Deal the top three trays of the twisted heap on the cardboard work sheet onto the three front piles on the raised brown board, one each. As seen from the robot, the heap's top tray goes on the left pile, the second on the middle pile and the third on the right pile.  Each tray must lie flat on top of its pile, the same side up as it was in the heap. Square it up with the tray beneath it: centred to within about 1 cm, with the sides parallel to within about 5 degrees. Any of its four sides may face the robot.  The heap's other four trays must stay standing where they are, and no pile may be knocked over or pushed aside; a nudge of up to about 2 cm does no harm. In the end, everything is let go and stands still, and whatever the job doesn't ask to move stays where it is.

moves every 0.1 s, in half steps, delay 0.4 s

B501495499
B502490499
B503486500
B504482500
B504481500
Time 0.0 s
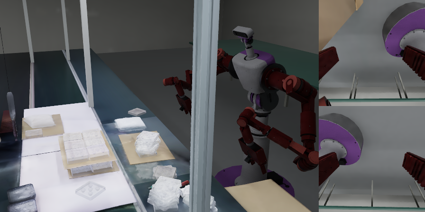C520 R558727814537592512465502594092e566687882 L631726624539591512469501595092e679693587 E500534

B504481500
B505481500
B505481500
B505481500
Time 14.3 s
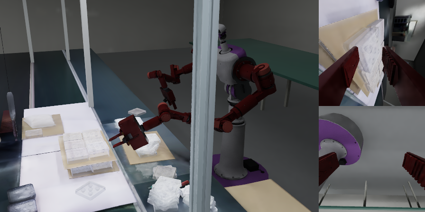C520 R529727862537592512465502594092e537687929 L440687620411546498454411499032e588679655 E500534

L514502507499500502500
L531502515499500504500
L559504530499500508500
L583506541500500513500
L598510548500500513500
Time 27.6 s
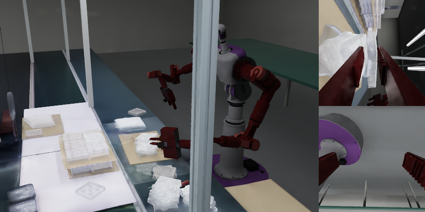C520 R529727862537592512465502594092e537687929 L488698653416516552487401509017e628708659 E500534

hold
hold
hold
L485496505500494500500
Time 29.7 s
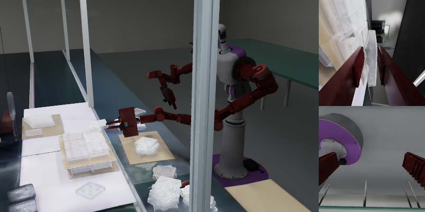C520 R529727862537592512465502594092e537687929 L422687671402514488486401498017e585693704 E500534

hold
hold
hold
hold
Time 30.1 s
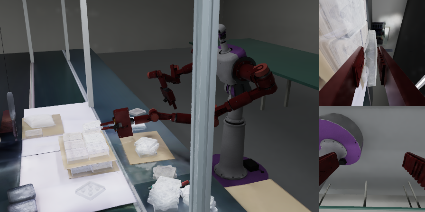C520 R529727862537592512465502594092e538687930 L417687672402514488486401498017e580689704 E500534

hold
L498504499
L496506501
L496514501
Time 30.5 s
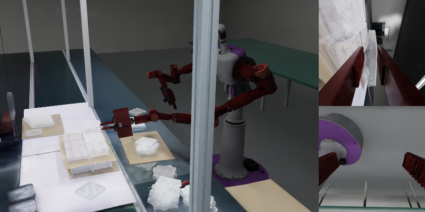C520 R529727862537592512465502594092e538687930 L417687672402514488486401498017e580689703 E500534

L494520500
L496522501
L498520499e503502486
L498510499502500494514e501498475
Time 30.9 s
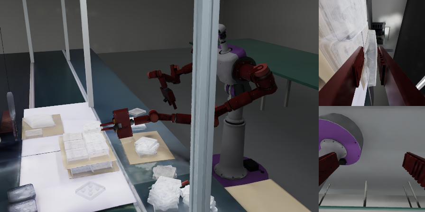C520 R529727862537592512465502594092e538687930 L417689671402514488486401499017e580688703 E500534

L498506499500500487500
L496498499502500475505
L494492498503500463500
L501492498503500463505e466450458
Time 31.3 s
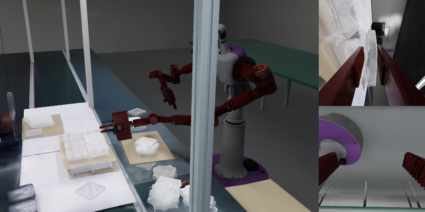C520 R529727862537592512465502594092e538687930 L416692672402516488484401498027e579687701 E500534

L504492499505500468505e470450459
L512494496502500482500
L519492500
L528494504
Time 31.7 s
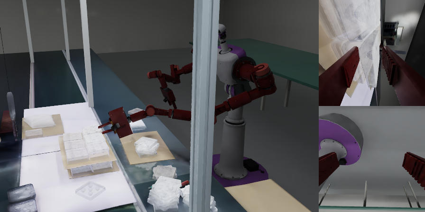C520 R529727862537592512465502594092e538687930 L416692672408539489462408495034e575682696 E500534

L535490504e525528479
L529488502e521520471
L522490499
L510496502
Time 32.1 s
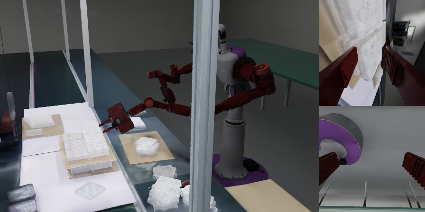C520 R529727862537592512465502594092e538687930 L419690672412546489455411494035e574679692 E500534

hold
hold
hold
L513496500
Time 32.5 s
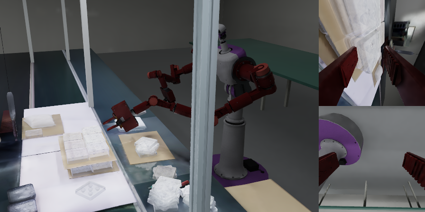C520 R529727862537592512465502594092e538687930 L424687673412545489455411494035e577683689 E500534

L525490502
L547480506
L568472507e539536469
L574470507e542534460
L573470503
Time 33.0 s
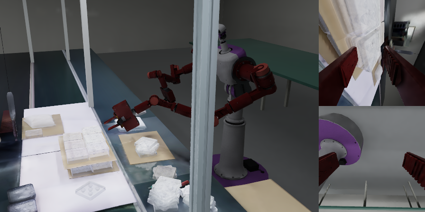C520 R529727862537592512465502594092e538687930 L426686673412546489455411494035e580685688 E500534

L554480504
L535488504
L516496502e508502477
Le504496478
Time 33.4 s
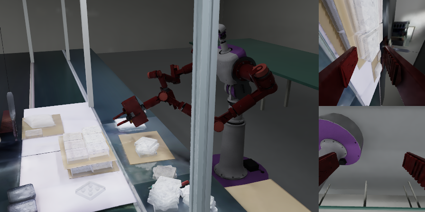C520 R529727862537592512465502594092e538687930 L442679674412546489455411494035e586691684 E500534

hold
hold
hold
hold
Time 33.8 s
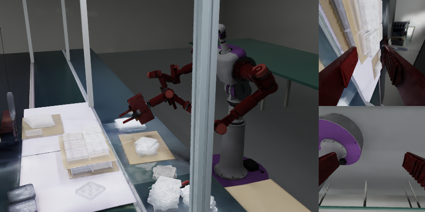C520 R529727862537592512465502594092e538687930 L446678675412546489454411494035e589694682 E500534

hold
hold
hold
hold
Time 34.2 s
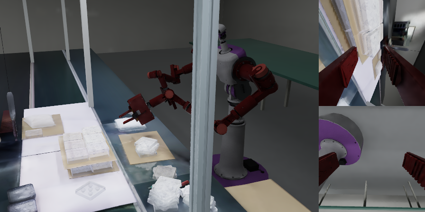C520 R529727862537592512465502594092e538687930 L446678675412546489454411494035e589694682 E500534

hold
hold
hold
hold
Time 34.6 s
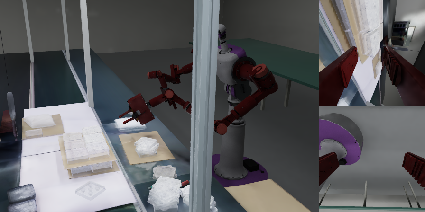C520 R529727862537592512465502594092e538687930 L446678675412546489454411494035e589694682 E500534

hold
hold
hold
hold
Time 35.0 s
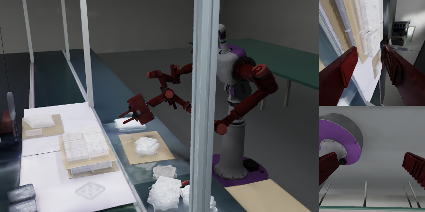C520 R529727862537592512465502594092e538687930 L446678675412546489454411494035e589694682 E500534

done
